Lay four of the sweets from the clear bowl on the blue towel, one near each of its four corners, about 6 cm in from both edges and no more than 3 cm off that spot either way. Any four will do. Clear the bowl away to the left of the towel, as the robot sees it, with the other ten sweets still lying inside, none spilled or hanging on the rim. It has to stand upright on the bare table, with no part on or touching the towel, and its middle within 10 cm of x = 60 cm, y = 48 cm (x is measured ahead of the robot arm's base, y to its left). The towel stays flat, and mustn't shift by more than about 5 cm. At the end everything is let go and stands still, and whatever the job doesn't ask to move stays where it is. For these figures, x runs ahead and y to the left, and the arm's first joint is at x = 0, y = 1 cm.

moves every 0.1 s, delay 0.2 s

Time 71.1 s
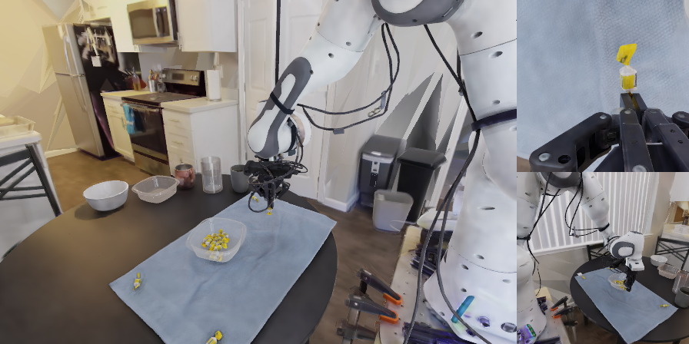C524 R514618445502600500403502526006e565474377

R581506527
R579511527
R568525523
R557538519
R536545511
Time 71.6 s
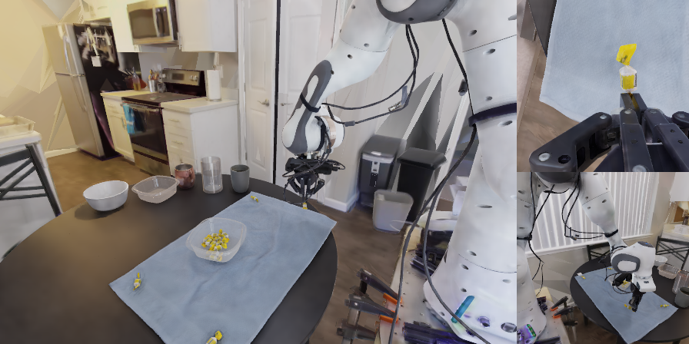C524 R545622459501600499403501526006e571474386

R519548504
R505540501
R497531501
R494518502
R495508503
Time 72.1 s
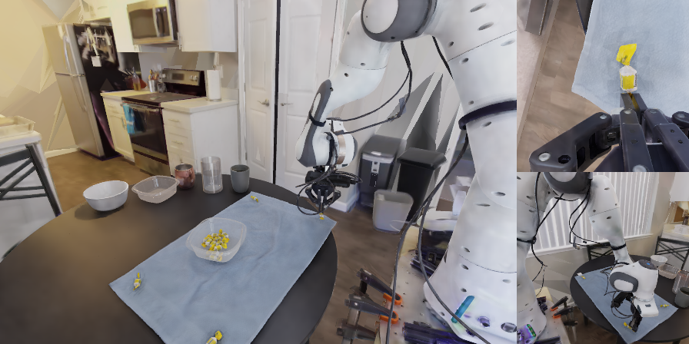C524 R556637461501600499403501525006e571480395

R496502502
R497499502
R499499501501500501531
R500499499500500501531
R500499498500500500530
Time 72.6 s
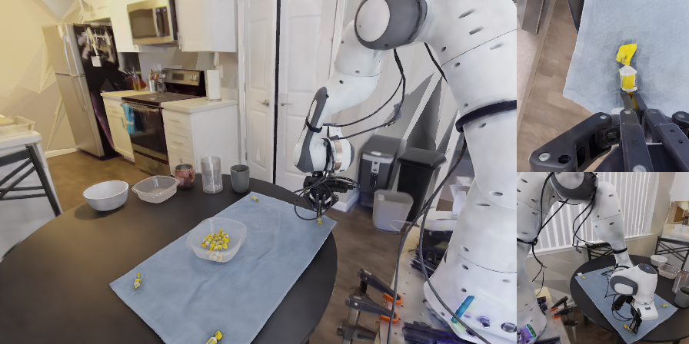C524 R554640462500600500403500525007e570483397

R499499498500500500520
R499499498500500500511
R500499498
R500499498
R501499498
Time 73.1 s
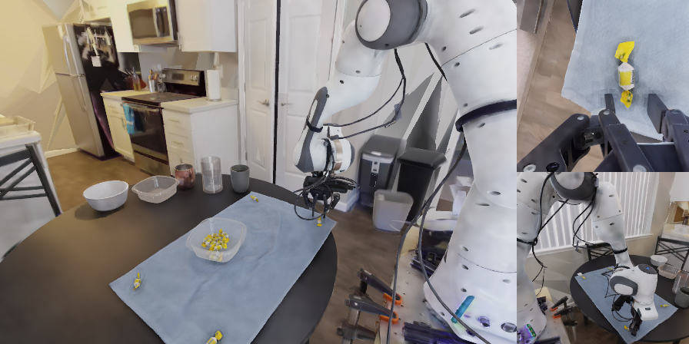C524 R554640462500600500403500525037e570482397

R501499498
R501499498
R501499498
R501499499
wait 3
R500491499500500500507
R500483500500500500507
R496466496500500500507
R493451492
R474444475499500502500
R457443460499501504500
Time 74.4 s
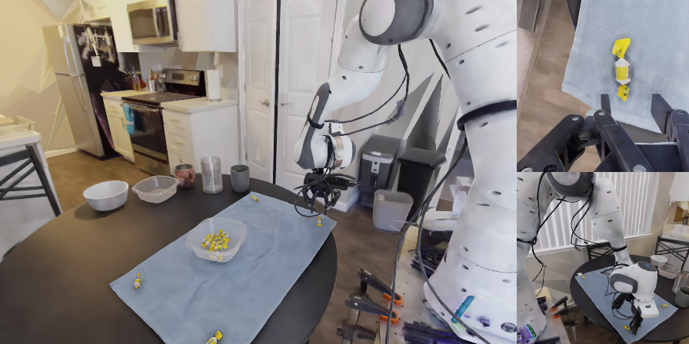C524 R553634463499600502403499525044e572478393

R441458446499502506500
R434473437500502507500
R432486435500502507500
R430494437501503508500
R429497441502504508500
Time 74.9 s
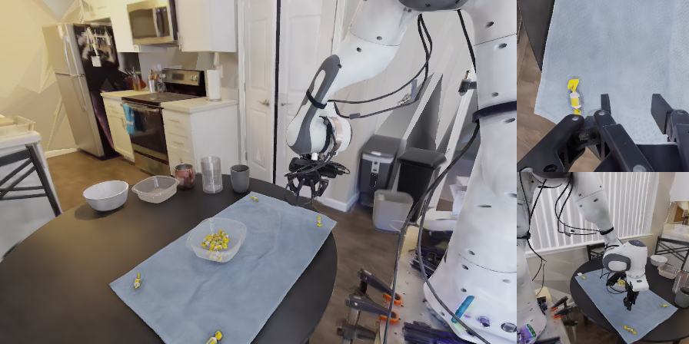C524 R532618446491600503404490525044e575469379

R428497444502504509500
R427497445502504508500
R427497446502504508500
R433502453502503506500
R438508460501503505500
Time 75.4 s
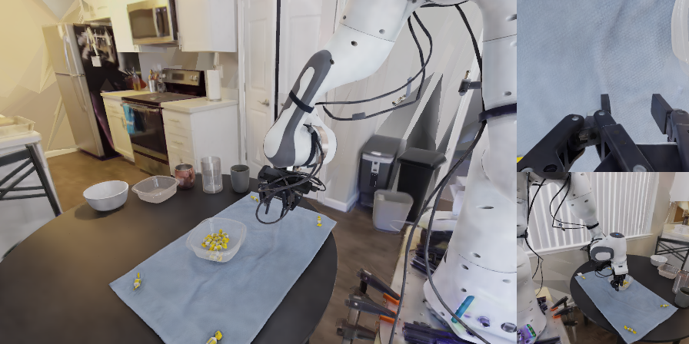C524 R505616423480598506406479527044e572468371

R452516476501503503500
R463523489500503501500
R477523500
R484519505
R488514506
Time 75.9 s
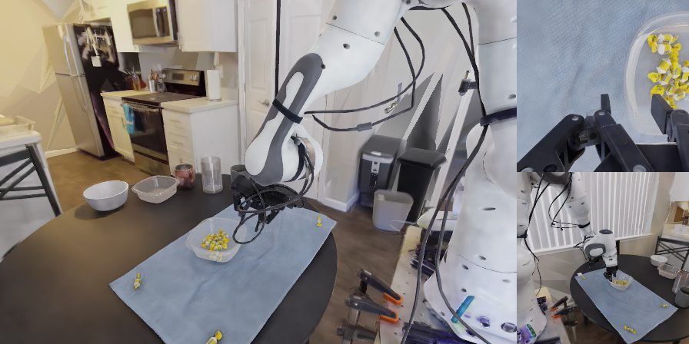C524 R490617411475597507407474528044e566470366

R490510504
R491508504
R491507503
R492507503
R494506502
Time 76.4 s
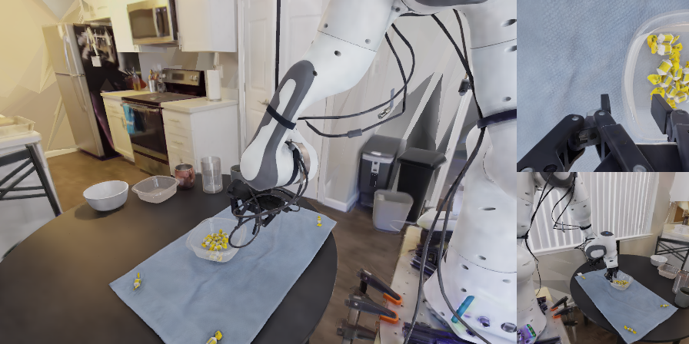C524 R488619412475597508408474529044e563472367

R497504500
R499502499
hold
R501498498
R501497499
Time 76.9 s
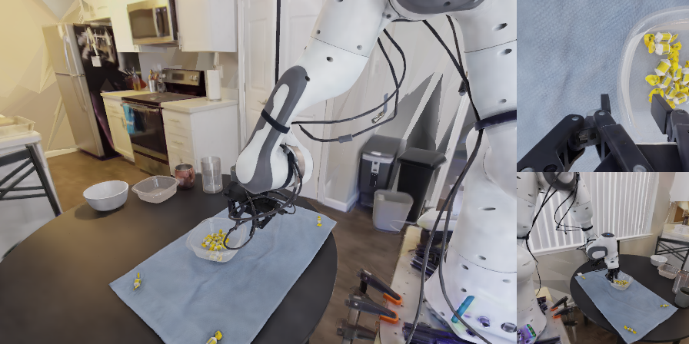C524 R487621412476597508408475530044e561474368

R501497499
R501497499
R501497499
R501497499
R501497499
R501498499
R501498499
R502499499
R502500499
R503500498
R503500498
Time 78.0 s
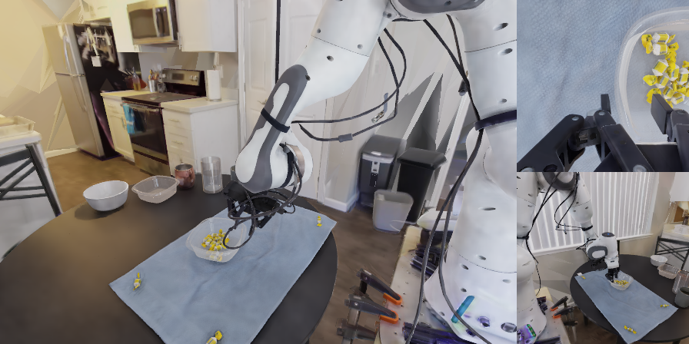C524 R486621412475597508408474529044e561474368

R501506499
R499511500
R496521501
R493530503
R491535507
R488537511
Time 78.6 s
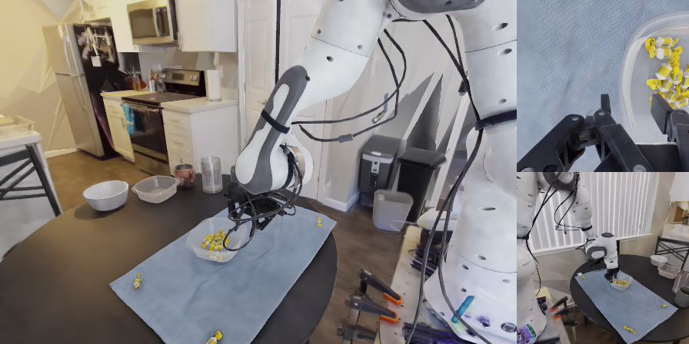C524 R487623410476597507408475530044e560475369

R487533512
R487529512
R489521511
R490515510
R492511509
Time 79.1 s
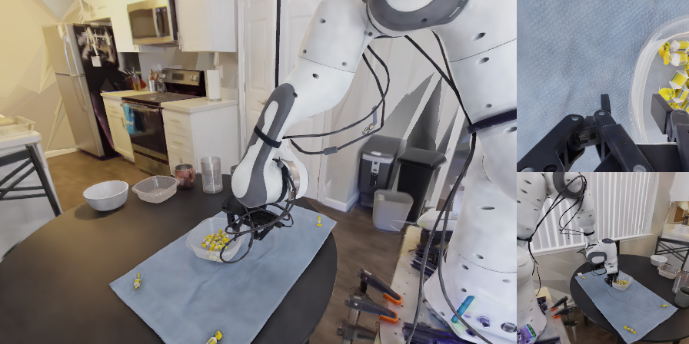C524 R486631411477597507408476531044e555480372

R493509508
R493508507502498501460
R494508507502498501460
R495508507501499501460
R496507505501500501469
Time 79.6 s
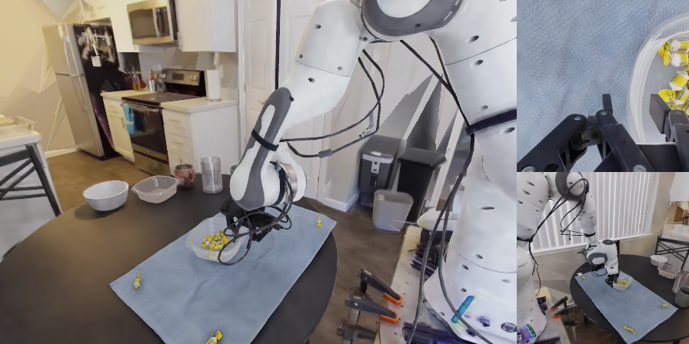C524 R484633412476597507408475530031e554481373

R498505503501500500478
R499503501500500500484
R501503500500500500484
R501503499500500500484
R501497499
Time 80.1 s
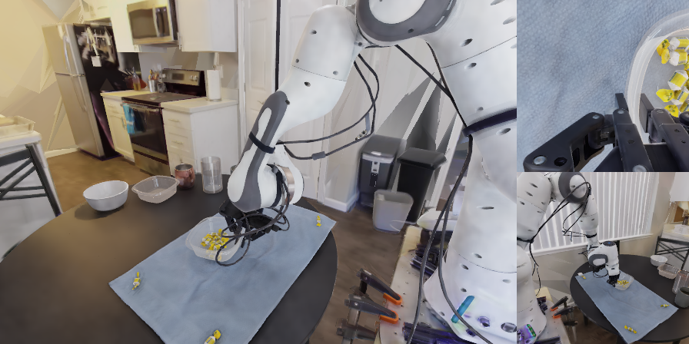C524 R483634413475597508408474529016e553483375

R502491499
R502483499
R502475499
R502469499
R502465496
R502469493
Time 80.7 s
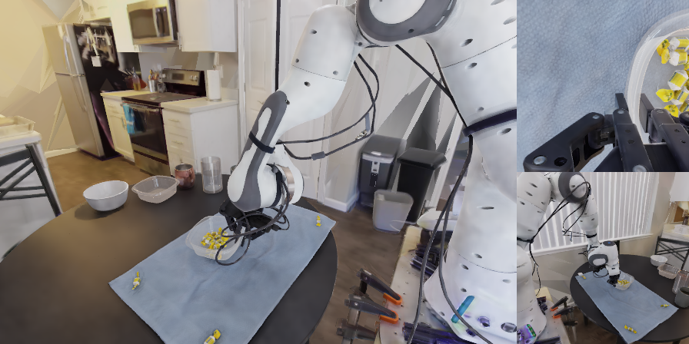C524 R483632415475596509408473529016e553482374

R504474492
R507481491
R509485492
R510486492498501498490
R509486492
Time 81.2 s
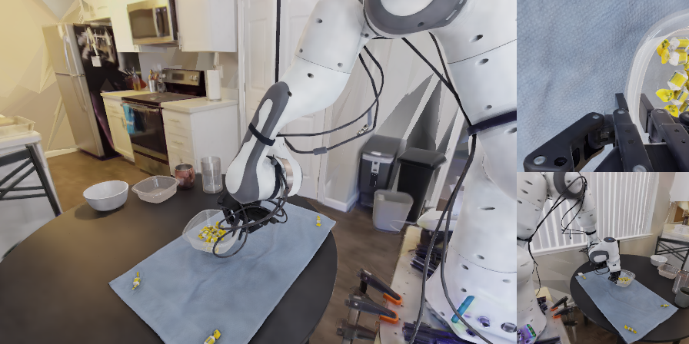C524 R481628415474596510408472528016e555480371

R506485493
R503487495
R501491497
R501496500
hold
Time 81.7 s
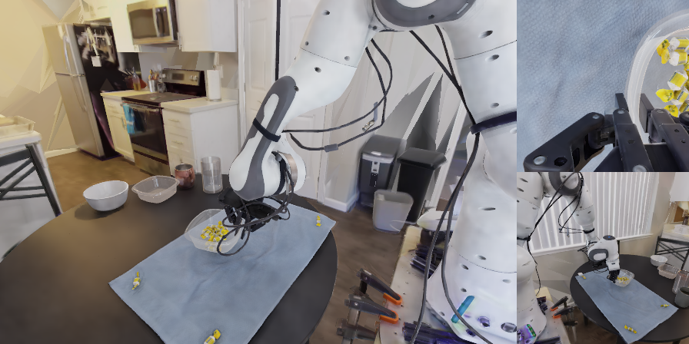C524 R483625413476597508408474529016e557477369

R499503502
R498503502
R498503502
R498503502
R498503502
R498503502
R498503502
R497503502
R497502502
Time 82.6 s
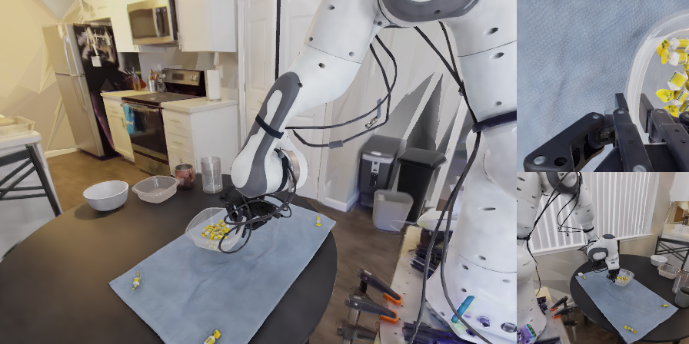C524 R484624413476597508408475529016e558476369

R497501502
R497500502
R498500501
hold
hold
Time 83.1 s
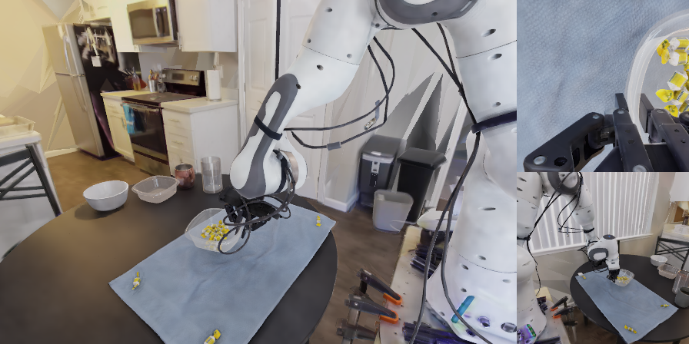C524 R483625413476597508408475529016e557477369

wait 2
R496499494
R491500488
R480500473
R471500460
R463500448
R459501442
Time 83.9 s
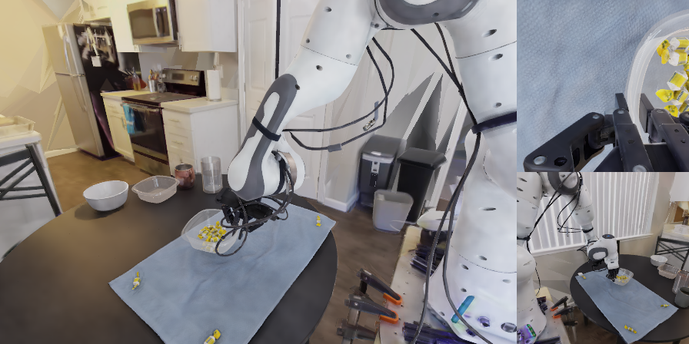C524 R479624408475597508408474529016e556478365

R458502441
R458502443
R458502445
R458502447
R457502447
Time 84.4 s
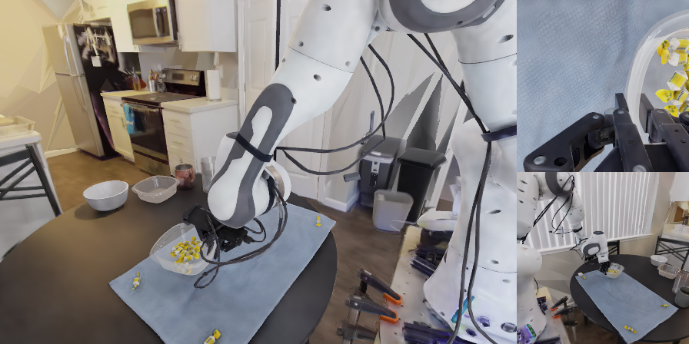C524 R464624385474596508408473528016e551481352

R457503446
R457503446
R456503446
R456503446
R455503446
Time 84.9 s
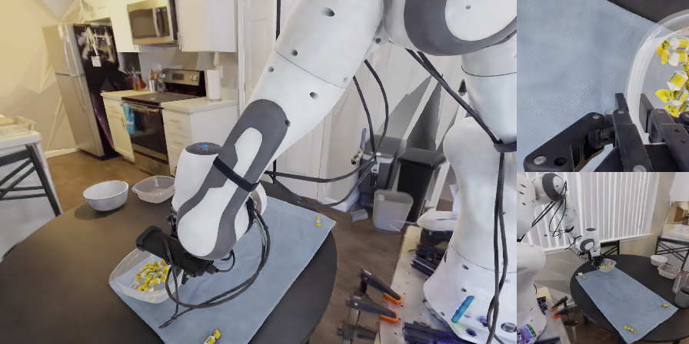C524 R449624364475596507408474529016e547486339

R454503446
R454503445
R453503445
R453504445
R459515454
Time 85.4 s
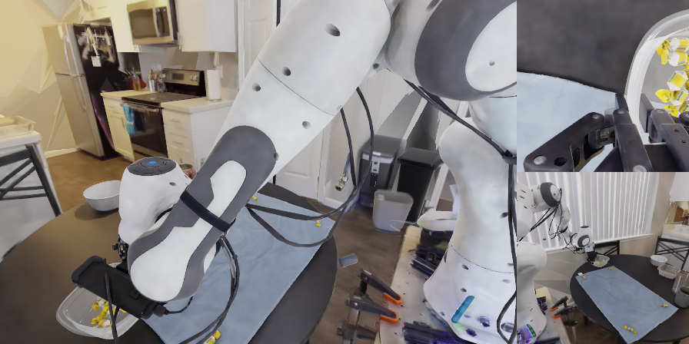C524 R433624343475597507408474529016e543495329

R466525463
R477530478
R486530490
R491524495
R494517497
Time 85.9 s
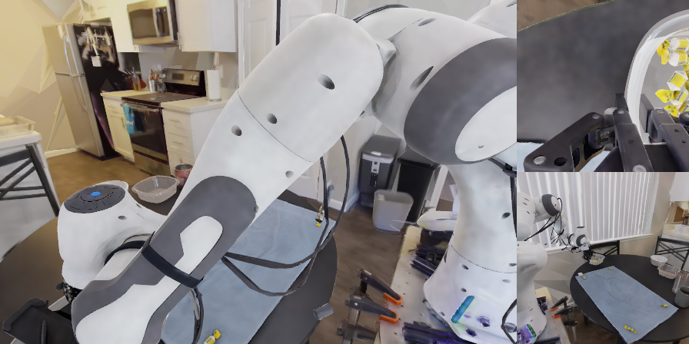C524 R423631330475597508408474529016e539506323

R494509497
R495503497
R497504497
R499503496
R499504496499500500534
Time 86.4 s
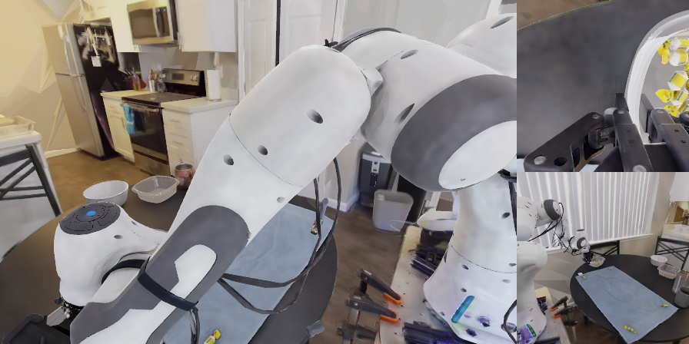C524 R422635330475596509408474528016e537511322

R499504496499500500534
R499504496499500499534
R500503496499501500525
R500501496499501500516
R500499497499500500507
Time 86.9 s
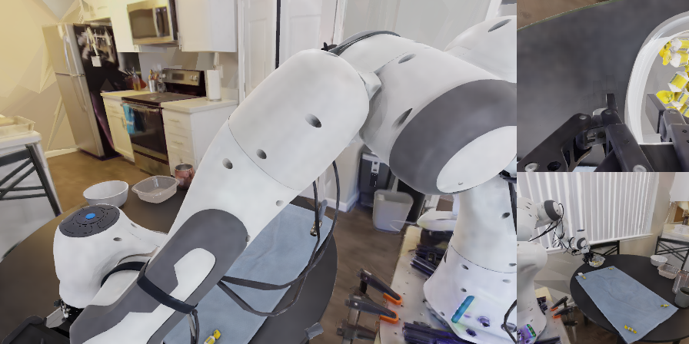C524 R422636330475596509408474528043e537512322

R500498498
R501498499
R501498500
R502499500
R502499500
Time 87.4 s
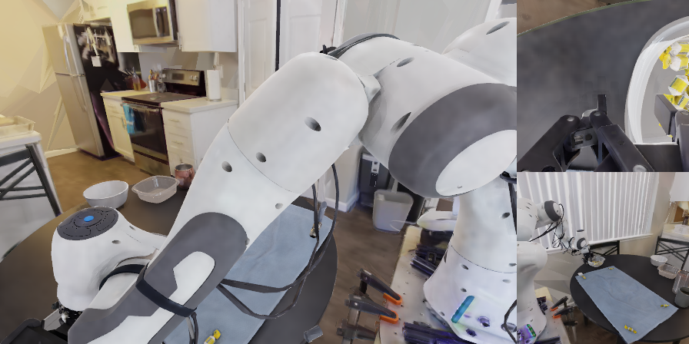C524 R421636329475596509408474529050e537512322

R502499500
R502498500
R502498500
R502498500
R503492499
R505486499
R508475498
R512467498
R518456497
R522448497
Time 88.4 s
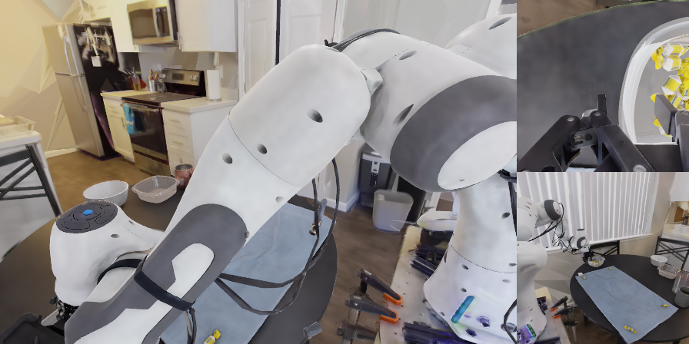C524 R421632328474596507408473529050e538509322

R523452499
R523459501502500498500
R519475504503500498500
R516488507503500498500
R512497508504500498500
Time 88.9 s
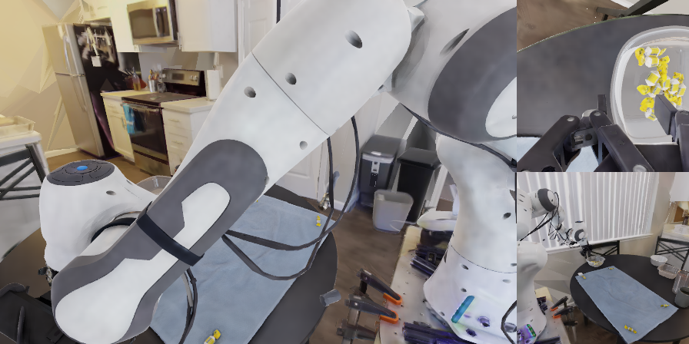C524 R424616325474596505408474529050e543499322

R509501508504500499500
R507501507504500499500
R506499506504500499500
R504498505
R503498502
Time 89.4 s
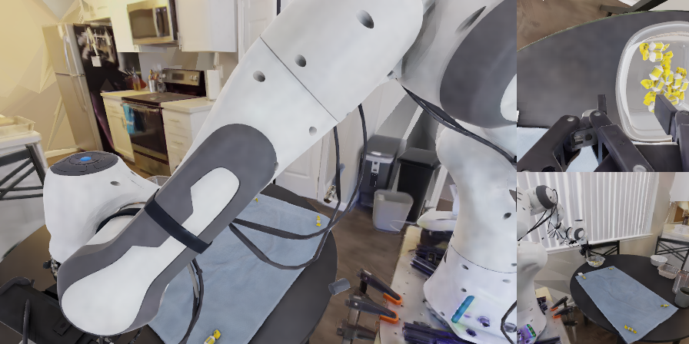C524 R426615327475597506408475528050e545496322

R502498501
hold
hold
hold
hold
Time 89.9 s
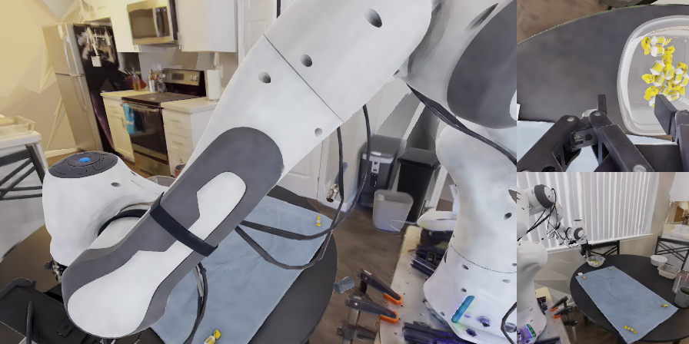C524 R427615327476597509408474528050e545496321

hold
hold
hold
hold
hold
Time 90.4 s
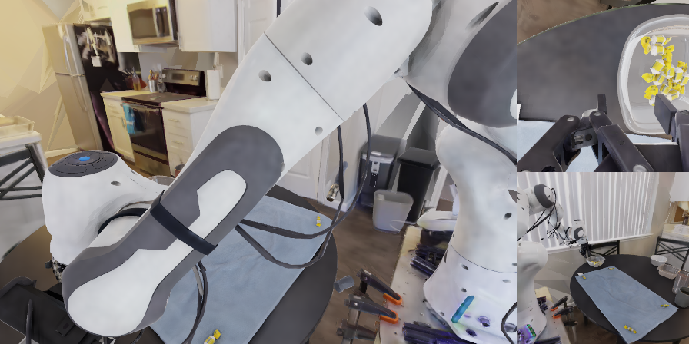C524 R427615327476597509408474529050e545496321

hold
hold
hold
hold
hold
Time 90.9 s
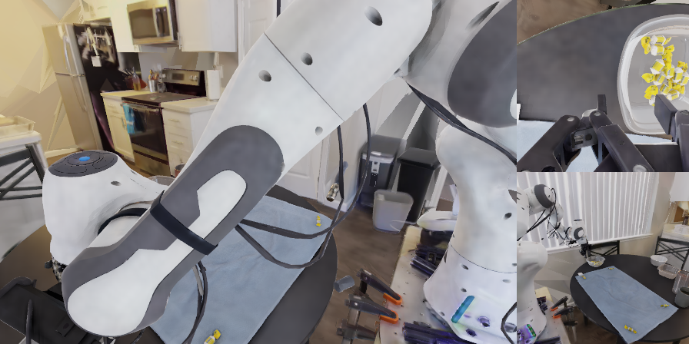C524 R427615327476597509408474529050e545496321

hold
hold
hold
hold
hold
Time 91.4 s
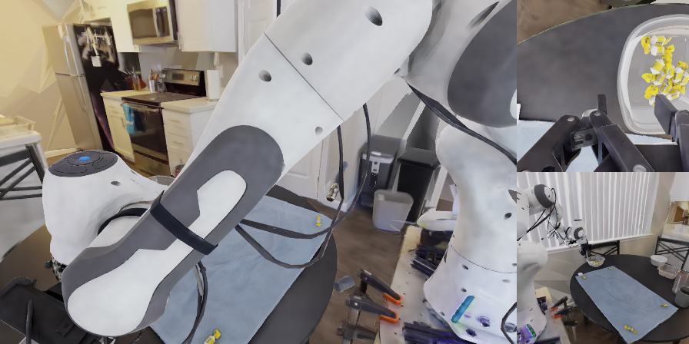C524 R427615327476597509408474529050e545496321

done
